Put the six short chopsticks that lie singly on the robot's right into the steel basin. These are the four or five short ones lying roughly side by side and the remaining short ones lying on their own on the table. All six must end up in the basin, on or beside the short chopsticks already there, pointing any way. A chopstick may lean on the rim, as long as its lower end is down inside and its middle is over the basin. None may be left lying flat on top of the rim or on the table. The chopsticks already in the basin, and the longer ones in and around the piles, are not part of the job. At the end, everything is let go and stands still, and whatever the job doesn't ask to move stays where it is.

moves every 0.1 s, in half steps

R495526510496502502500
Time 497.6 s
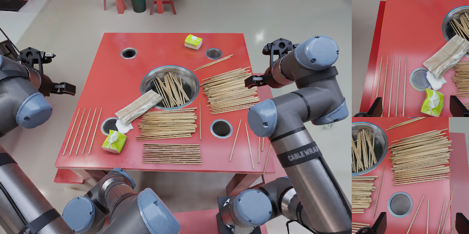C557 R574646378499588548600498505088 L392645372499588548600500501088

R487594531485510505500
R477694552471522507500
R473804556455536512500
R478768544461532510500
R486706525469524507500
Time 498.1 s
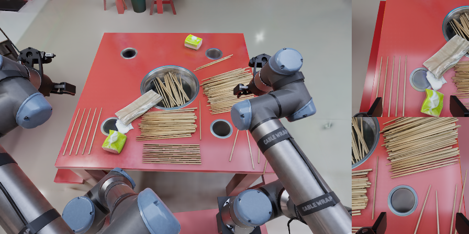C557 R571674385500594534600502493088 L392645372499588548600500501088

R494750497463530508500
R504806462455540510500
R506764460461534508500
R508700463469526505500
R514708435467530505500
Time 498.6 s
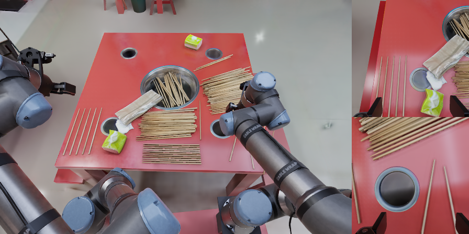C557 R571711382500599516597503477088 L392645372499588548600500501088

R518710415465532505500
R519694411468530503500
R515646427476524502500
R511590451484514500500
R505548470492508501500
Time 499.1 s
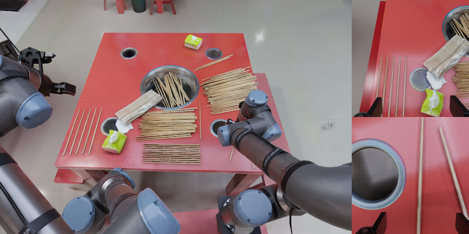C557 R573735372500600502593500464088 L392645372499588548600500501088

R503524486496504502500
R501512492
R500506496
hold
hold
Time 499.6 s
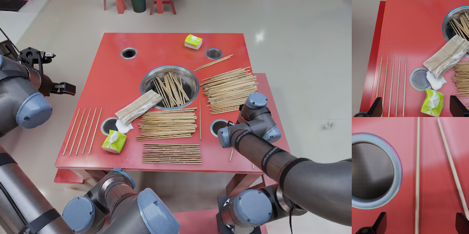C557 R573737371500600500593500463088 L392645372499588548600500501088

hold
hold
hold
R500500502500500498460
R500502502500500498460
R500504504500500498460
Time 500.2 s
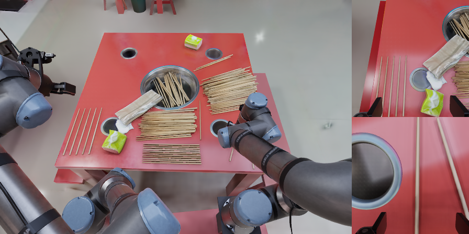C557 R574738371500600500593500463084 L392645372499588548600500501088

R500506504
R500508504500500500460
R500508504500500500461
R500508502500500500475
R500508502500500500479
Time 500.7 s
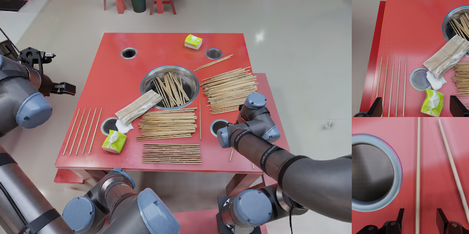C557 R573738371500600500593500463040 L392645372499588548600500501088

R500508502500500500482
R500508500500500500492
R500510500
R502510500
R502510502
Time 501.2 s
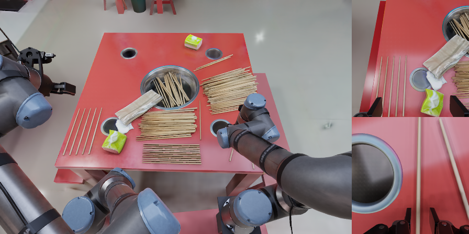C557 R573740371500600500593500463027 L392645372499588548600500501088

R502510502
R502508502
R500508502
R500508500
R500508500
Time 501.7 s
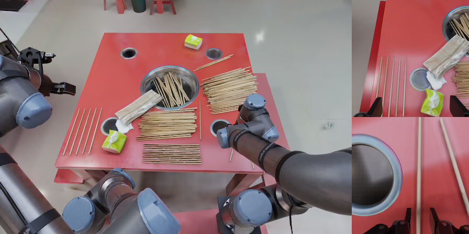C557 R573741372500600500593500463027 L392645372499588548600500501088

R500510500
R500510500
R500510500
R500510500
R502510502
